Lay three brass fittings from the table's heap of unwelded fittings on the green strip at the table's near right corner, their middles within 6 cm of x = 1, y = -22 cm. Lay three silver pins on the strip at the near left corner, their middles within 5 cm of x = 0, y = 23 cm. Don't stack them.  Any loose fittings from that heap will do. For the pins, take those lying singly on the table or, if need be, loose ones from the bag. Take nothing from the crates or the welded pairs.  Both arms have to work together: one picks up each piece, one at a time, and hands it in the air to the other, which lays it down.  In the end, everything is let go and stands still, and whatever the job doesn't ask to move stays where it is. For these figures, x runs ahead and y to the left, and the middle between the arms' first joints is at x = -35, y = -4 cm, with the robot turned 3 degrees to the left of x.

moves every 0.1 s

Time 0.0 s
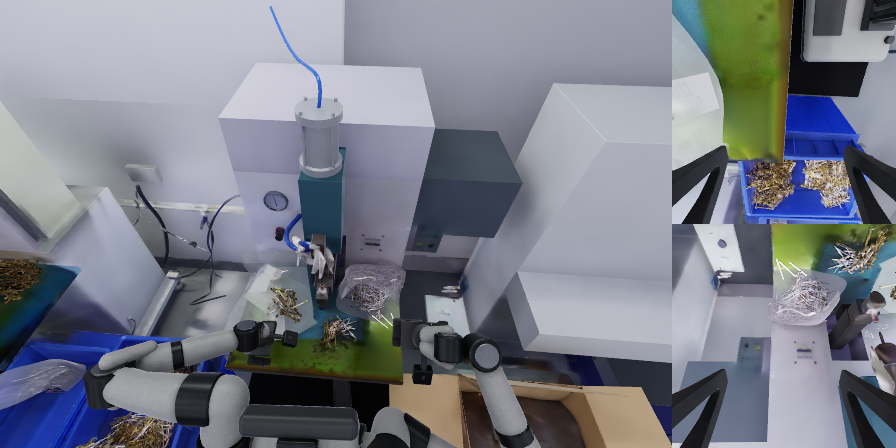C547 R549707349503580560400499506089e586706261 L441761356500600500497500400089e384674305

R500500501e500500500
R501500503500500501500e501500502
R502502505499501503500e501501503
R504503508499501504500e501501504
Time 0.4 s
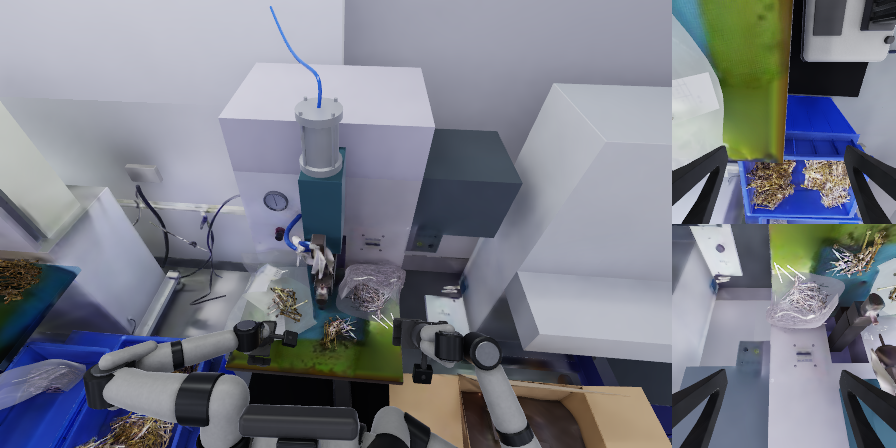C547 R550709350501581558400497507090e586707262 L441761356500600500497500400089e384674305

R505502511500502505500e501502505
R506503514499502506500e502502507
R507504516499502507500e502502508
R507504517499503508500e502503508
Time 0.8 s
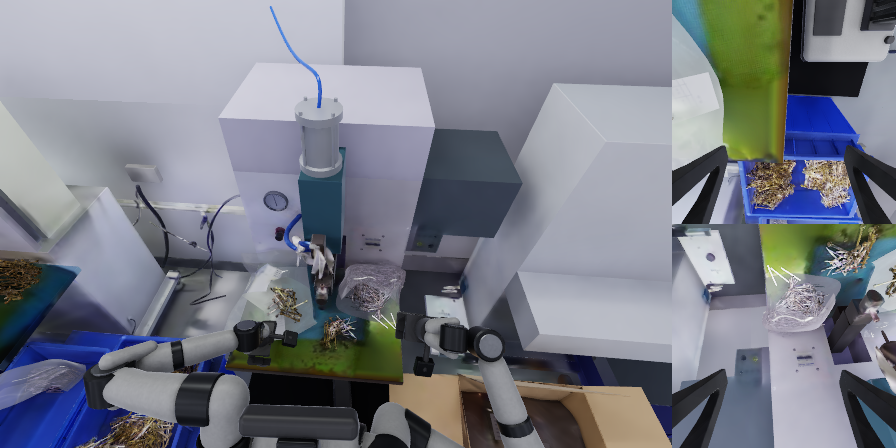C547 R552712355495583555401488509090e587708264 L441761356500600500497500400089e384674305

R507506518498503509500e502504509
R506508520498503510500e502504511
R505508521499503510500e502504511
R503510521498503510500e502504512
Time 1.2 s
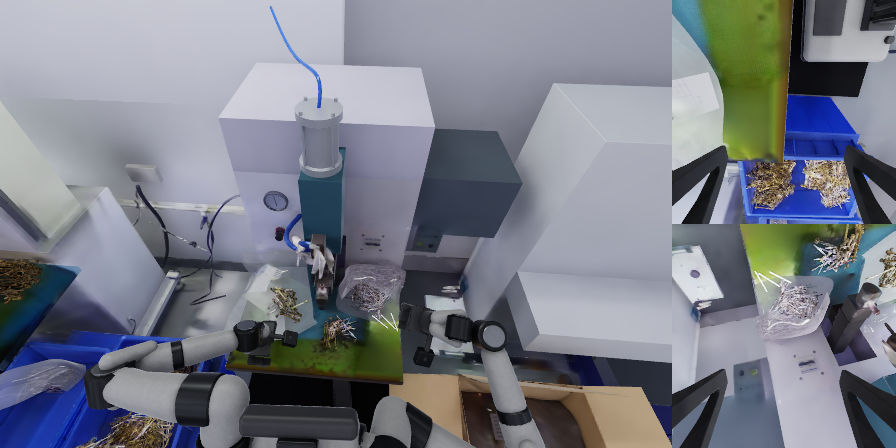C547 R553718362485584552404474513090e588710268 L441761356500600500497500400089e384674305

R501512522497502511500e502504513
R499513522498502511500e501504514
R497513522498501511500e501504514
R494515521497500511500e501504516
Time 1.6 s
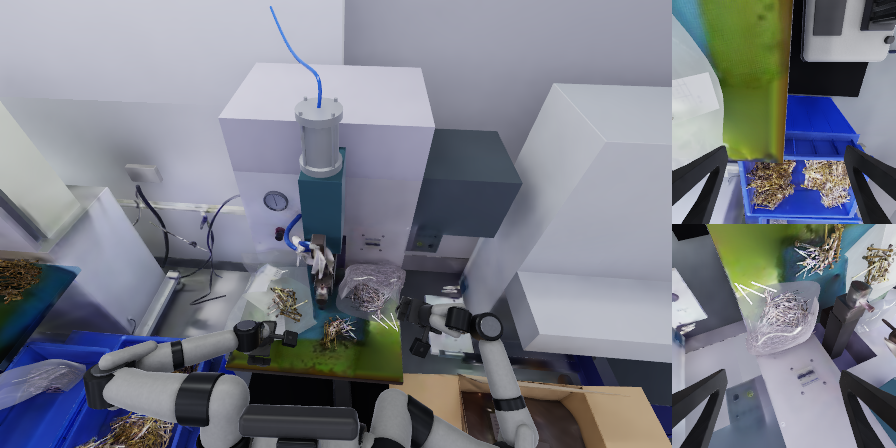C547 R552727369471584547410460516090e589712273 L441761356500600500497500400089e384674305

R492516521497500510500e500503516
R487515519497500510500e500503516
R484516517496499509500e499502517
R481517516497498509500e499502517
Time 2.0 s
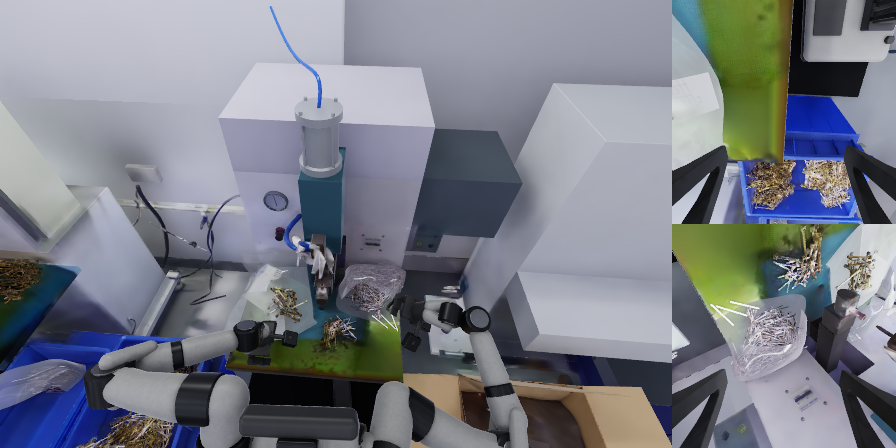C547 R545737376458582540416448517090e588713280 L441761356500600500497500400089e384674305

R478517514497498508500e498501517
R476517511496497507500e498500517
R473516508497496507500e497499517
R472515506497496506500e497499516
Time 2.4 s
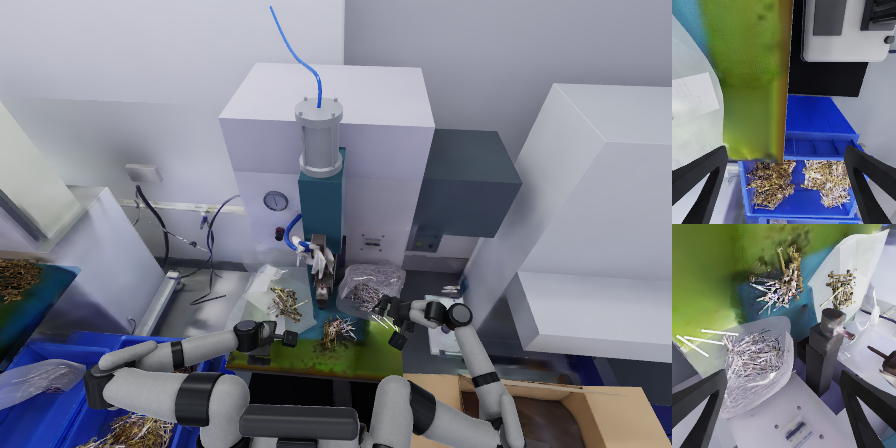C547 R533746378447579531422440516090e588714286 L441761356500600500497500400089e384674305

R471516502497495505500e497498515
R472515500497495505500e496498515
R472513498497495504500e496497514
R473513496497495503500e496496514
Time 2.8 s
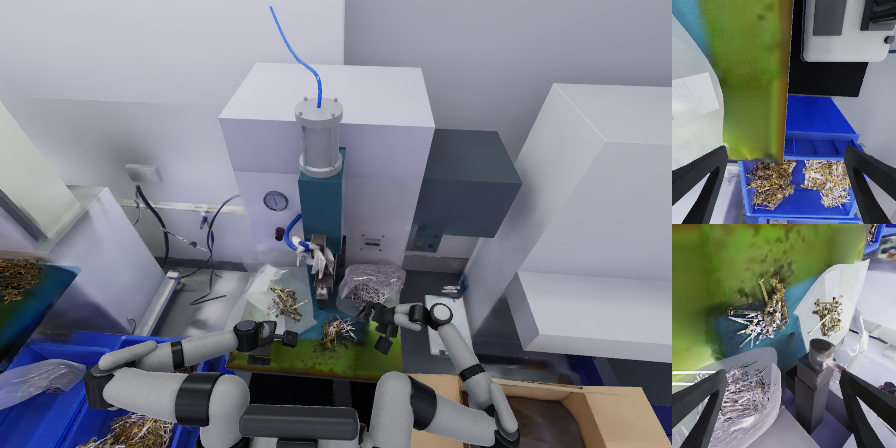C547 R520754376439576521425436514090e586714292 L441761356500600500497500400089e384674305

R474512494498494503500e496496513
R477511493498495502500e496496512
R479510492498495501500e497496510
R482508492499495501500e497495509
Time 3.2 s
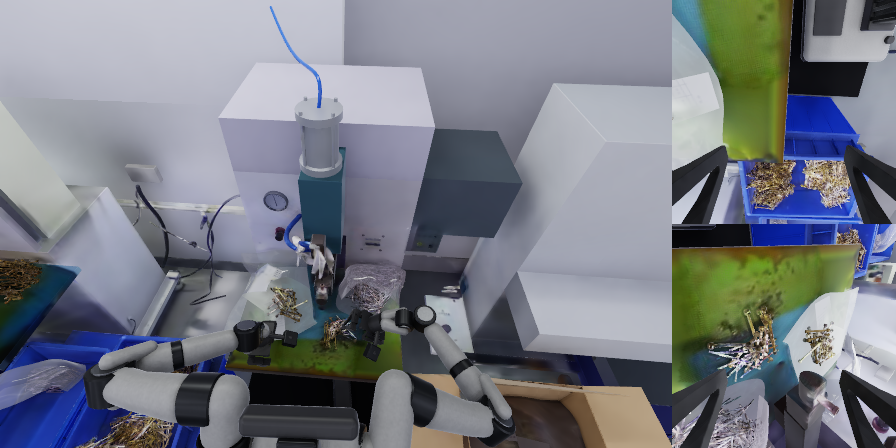C547 R510760371435575512426434511090e585713296 L441761356500600500497500400089e384674305

R485507493499496501500e497496508
R488506494499497500500e498496507
R491505496500497500500e498497506
R494503498e499497504
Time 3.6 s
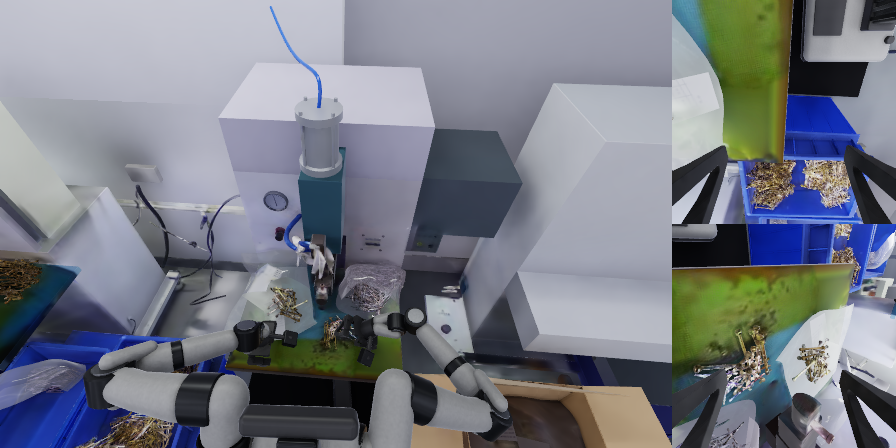C547 R504763367433574506426433507090e584712298 L441761356500600500497500400089e384674305

R498501500e499498503
Re500498502
hold
hold
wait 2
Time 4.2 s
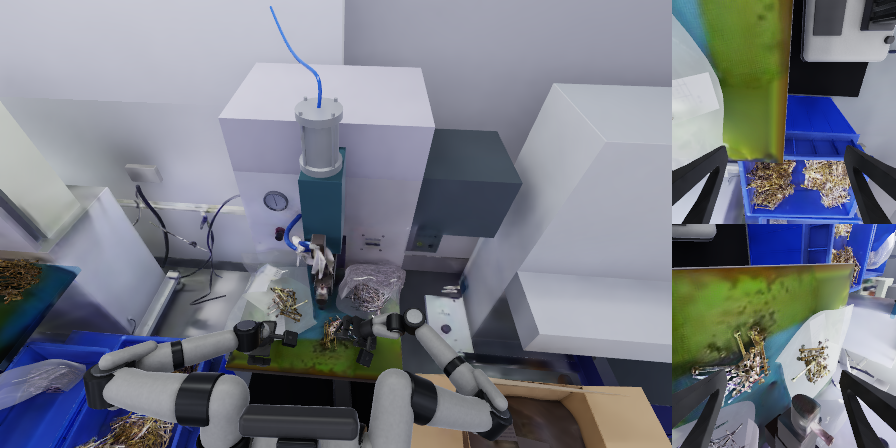C547 R503763367433574507426433507090e584712298 L441761356500600500497500400089e384674305

hold
hold
hold
hold
L502504509502504500460
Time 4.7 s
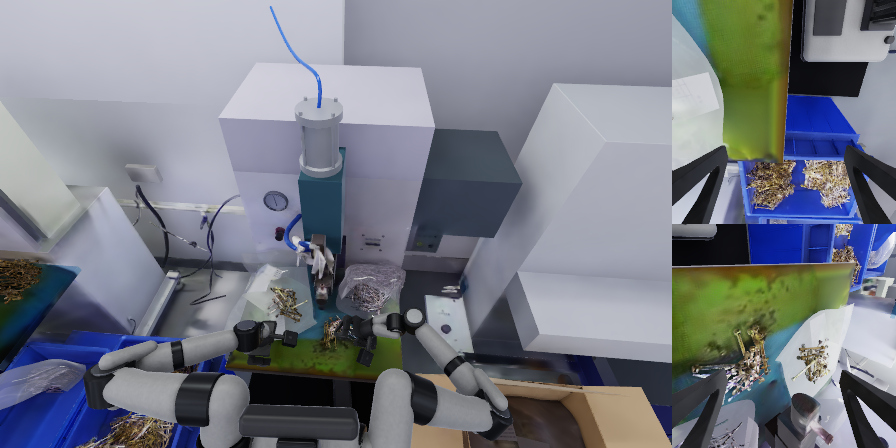C547 R503763367433574507426433507090e584711298 L441761357500600501496501400082e384674306

L504508518503508500460
L506511528505511501460
L508513530505514501466
L508512523504511500482e507504514
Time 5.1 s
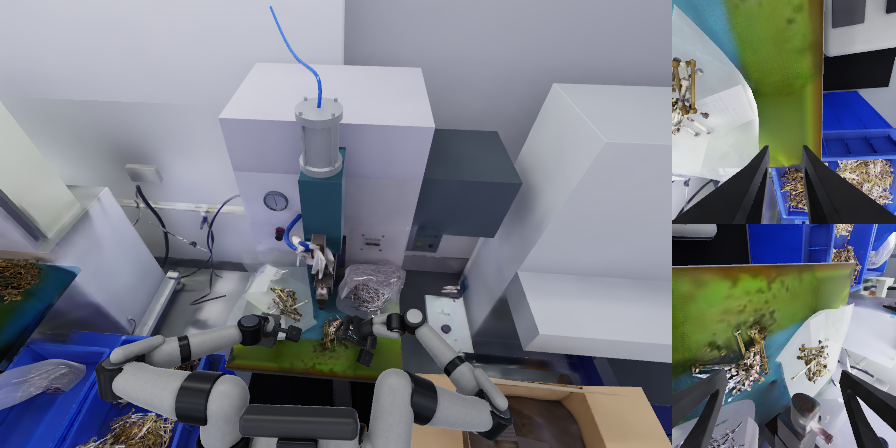C547 R503763367433574507426433507090e584711298 L444766367500600508480508402022e386677310

L507512522504511500495e508504514
L509511531506513500500
L508507531506511500500
L509509529506511500500
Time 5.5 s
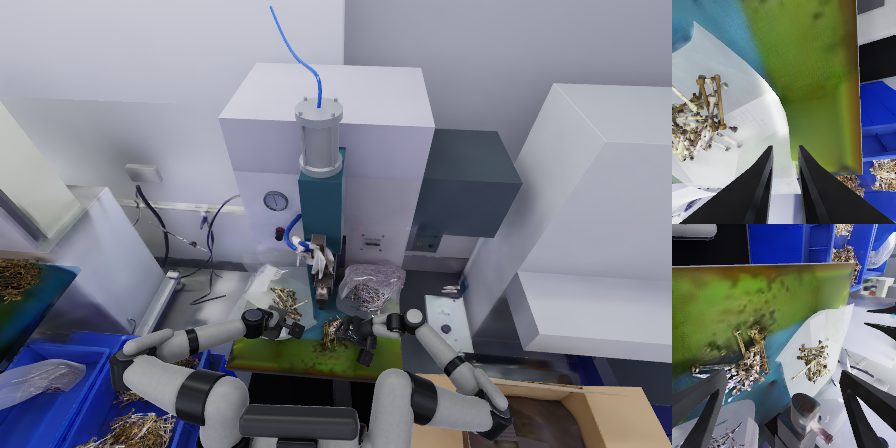C547 R503763367433574507426433507090e584711298 L447770378502599514465514407019e389680315

L509514530506514500500
L508513526505511500500
L508511526505510500500
L510513530506513500500
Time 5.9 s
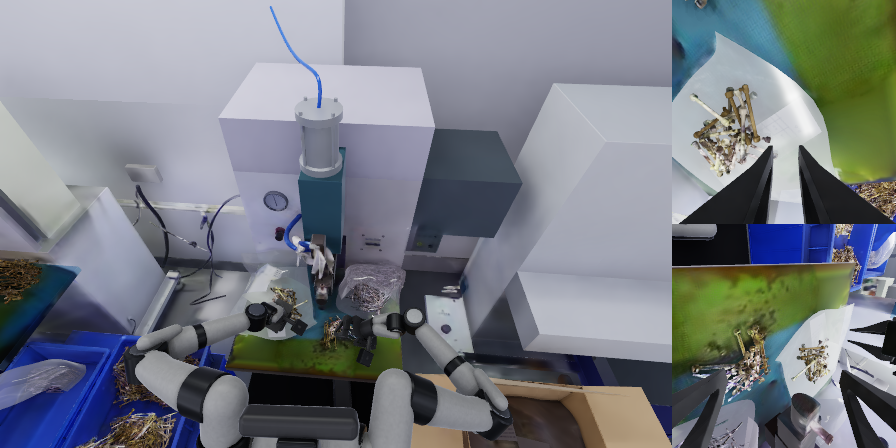C547 R503763367433574507426433507090e584711298 L450775389504598521449520416019e392685320

L507511526505511500500
L508512521503506499500
L508513521502503499500
L507512519
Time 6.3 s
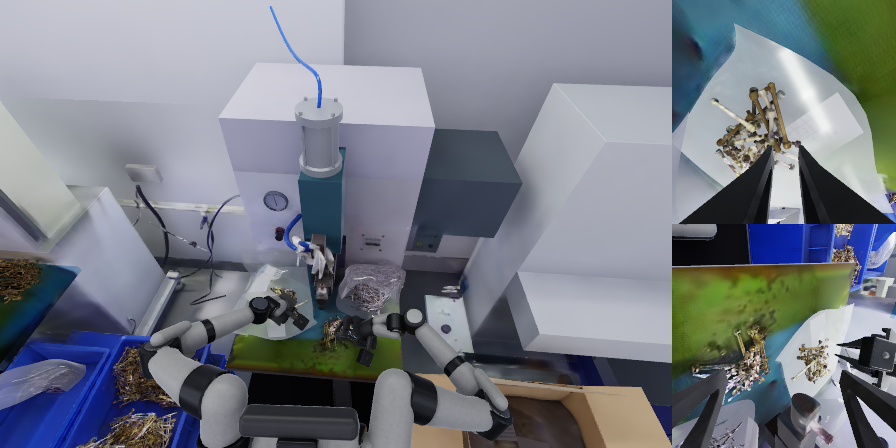C547 R503763367433574507426433507090e584711298 L452779398506597524443523421019e396690324

L506508511
L505508508
L503509507
L503509507
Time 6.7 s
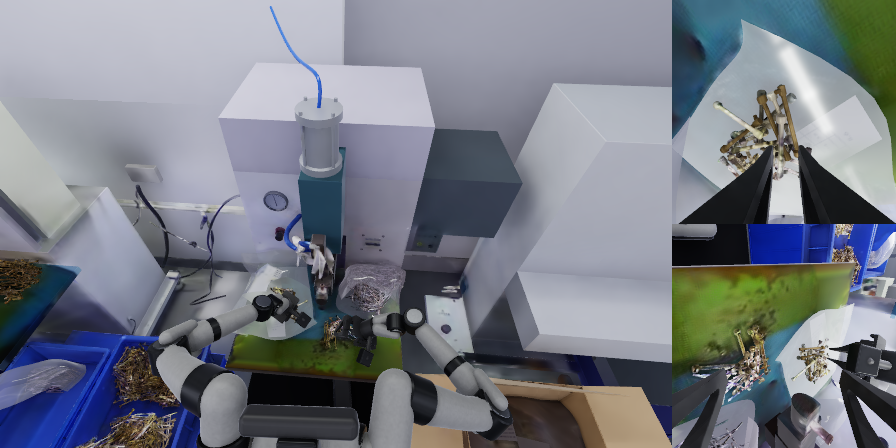C547 R503763367433574507426433507090e584711298 L453783402507597524443523421019e399694327

L503507505
L503506504
L502506503
L501506503
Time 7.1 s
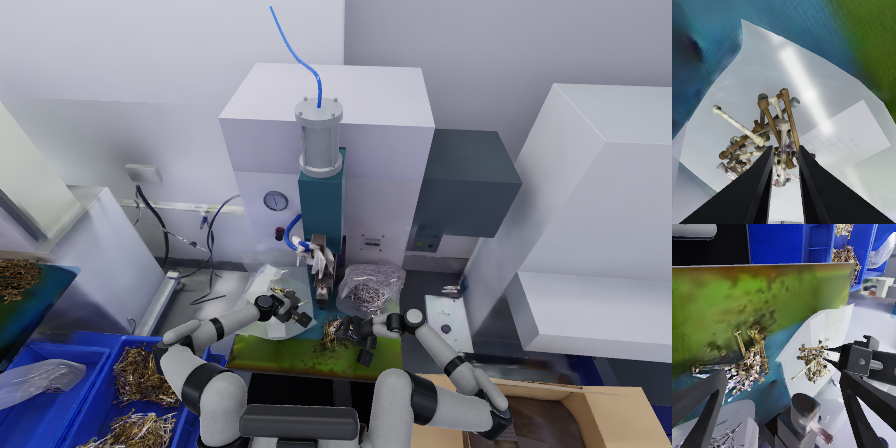C547 R503763367433574507426433507090e584711298 L454785403507597524443523421019e400696328

L501505502
L501505503
L501505503
L501503502
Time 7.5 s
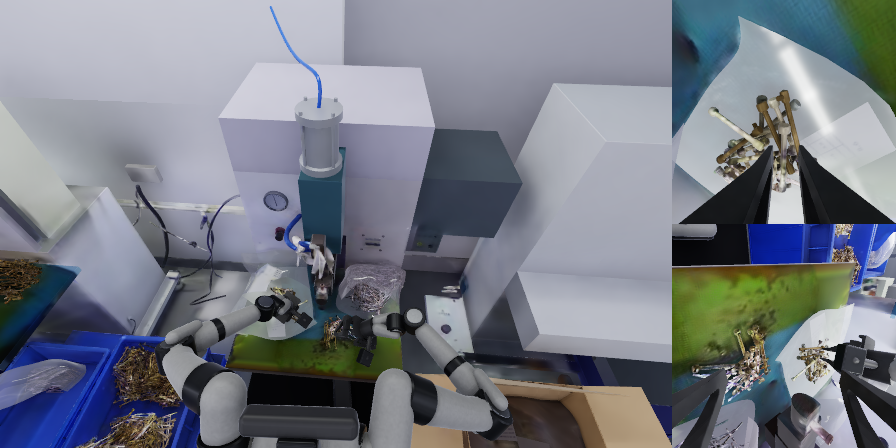C547 R503763367433574507426433507090e584711298 L454787403507597524443523421019e401697328

L502501501
hold
hold
hold
hold
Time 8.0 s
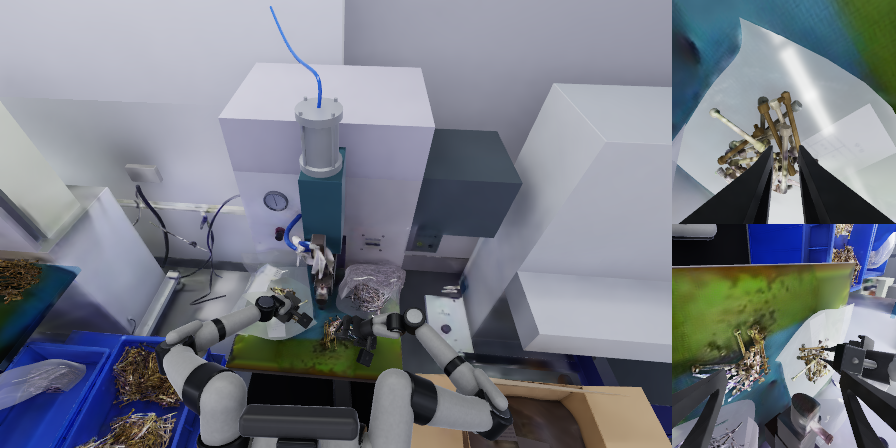C547 R503763367433574507426433507090e584711298 L454787403507597524443524421019e401698328

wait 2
L501507501500502500500
L503515502500504500500
L503517501
L503514500
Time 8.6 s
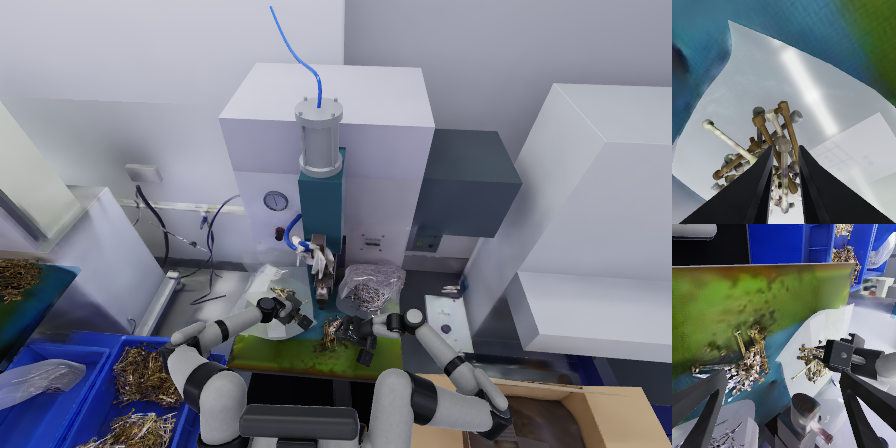C547 R503763367433574507426433507090e584711298 L455792404508597524440524423019e403700329

L502508502
L501506503
L501504501500500500488
L501501500500500500488
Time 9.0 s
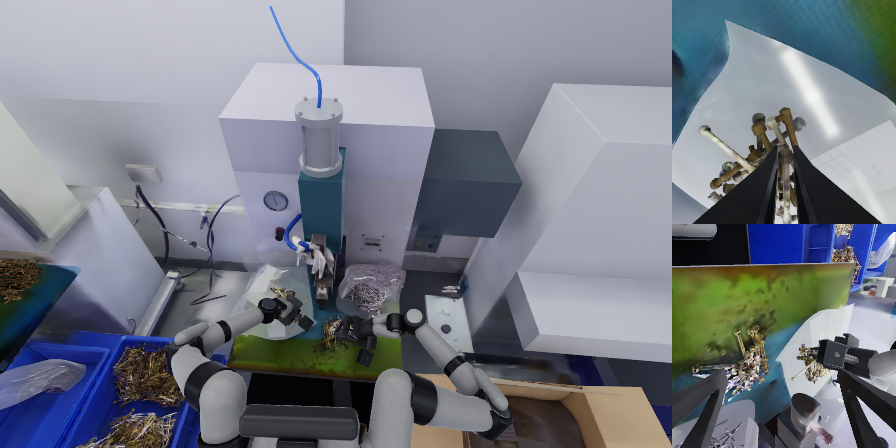C547 R503763367433574507426433507090e584711298 L455794405508597524440524424011e404702329

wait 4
L498498500
L497495501
L498484499
L498474497500501499500
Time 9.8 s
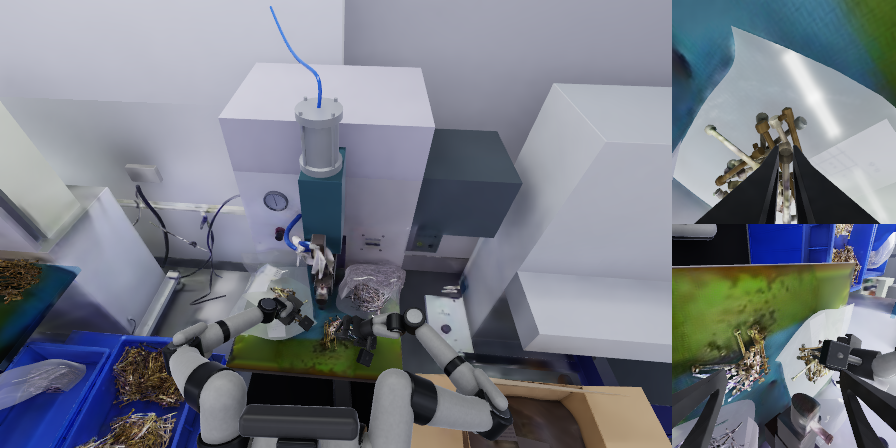C547 R503763367433574507426433507090e584711298 L456793404509597524440524424010e403701329

L502466494501507497500
L505467488500512495500
L503479489500508496500
L508489486501509495500
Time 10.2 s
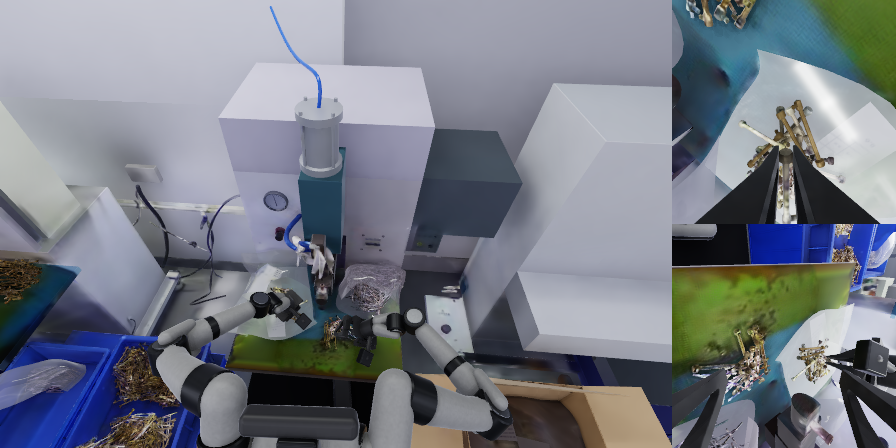C547 R503763367433574507426433507090e584711298 L459780401519595524432530434010e398693326

L517496477501514493500
R498502500499499500460 L522498472500517492500
R497503500499499500460 L520498474501516492500
R496505500500500500460 L519498474502516492500
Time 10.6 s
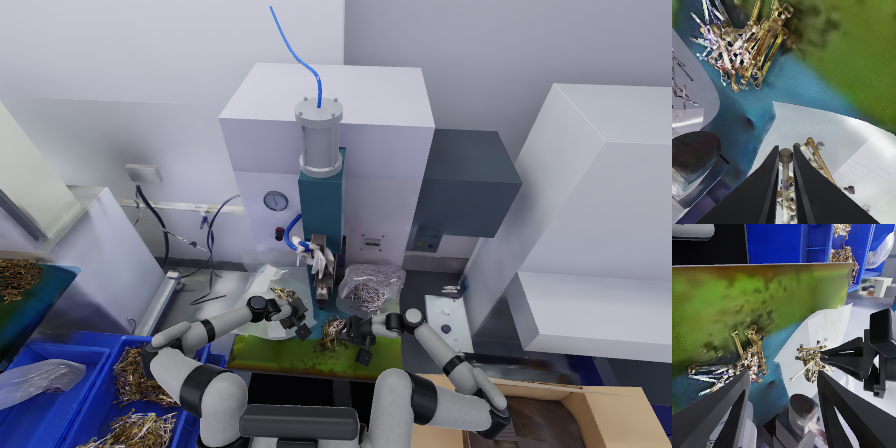C547 R502763368433574507427432507045e583712299 L468778391535591520422541452010e396692324

R497507499500500499471 L520500471501517492500
R495509499499500500487 L521501471500516493500
R493511499 L521500472501516493500
R494513499 L523500471501517492500
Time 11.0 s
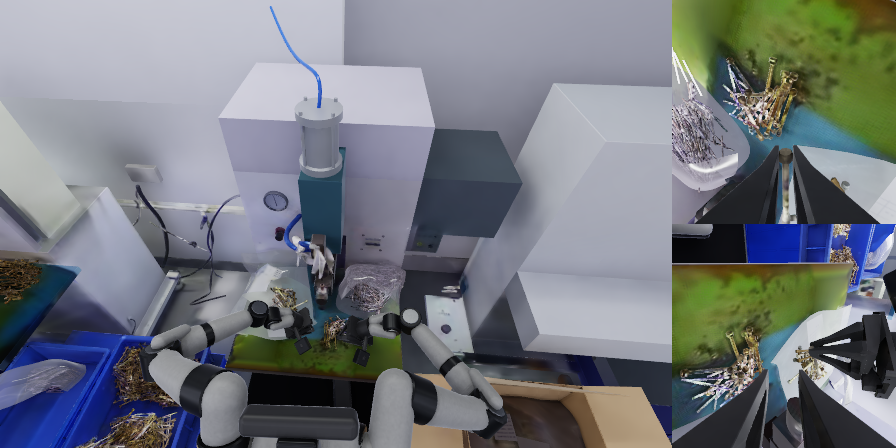C547 R500765368432573507427432506024e582714300 L477777380549586511418550472010e395693323

R495513499 L523500471500517492500
R495512499 L523500472500517492500
R496511500 L522500475501515492500
R498509500 L514501482500509495500
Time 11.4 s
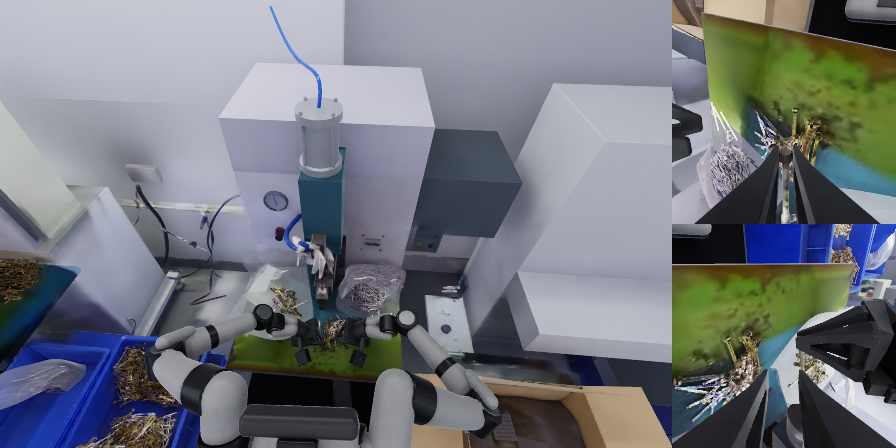C547 R498767368432573507427432506024e581717300 L485776370560580500420559491010e397696324

R499508499 L511501485500508496500
R499508499 L511500486501508496500
R499508499 L512500487500507496500
R500507499 L508500489500506497500
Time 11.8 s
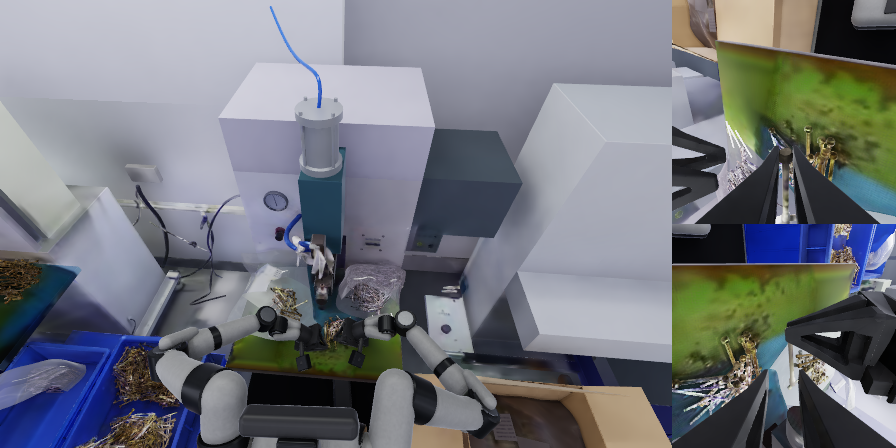C547 R497768368432573507427432506024e580718300 L489776365564577494423564500010e398698325

R501507499 L507500490500505498500
R501507499 L503500494
R501507499 L504500495499502499500
R500507499 L505500494499503498500
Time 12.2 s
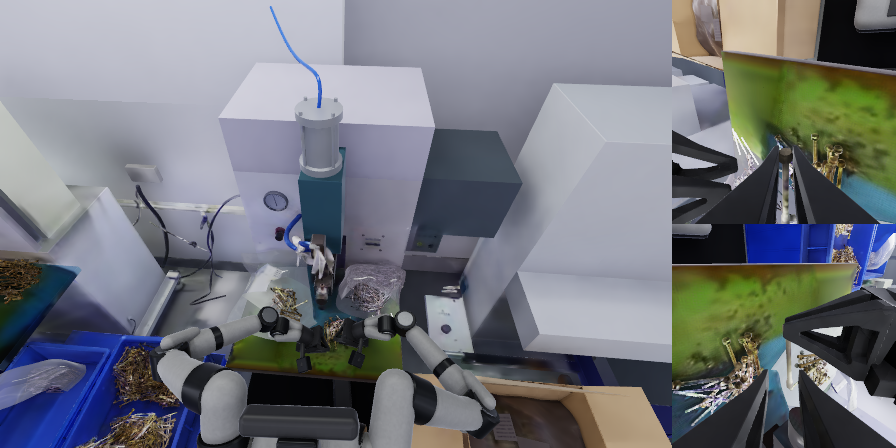C547 R497769368433574507427432506024e580718300 L491776363565576492424565503010e398698325

R500505499 L505500493500504498500
R499503500 L503502494500503499500
R500502500 L503501495500502499500
R500503500 L503501495500502499500
